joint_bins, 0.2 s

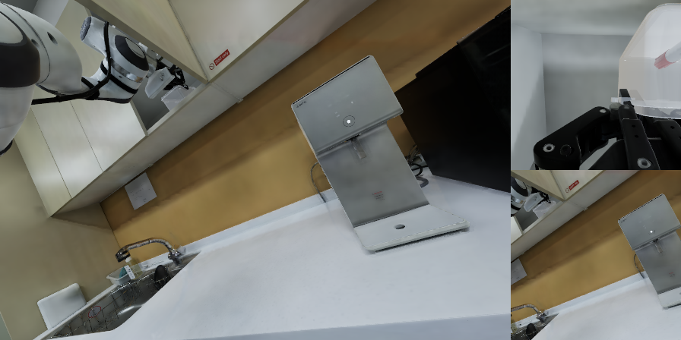R joints 24 24 -24 -41 -1 146 12, 785 123 793, 99 0 -15, 1 100 2, 6. Camera 137 -256 274, 93 36 3, 34 -83 -45

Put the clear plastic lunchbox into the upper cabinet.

128 129 128 129 129 128 128 0
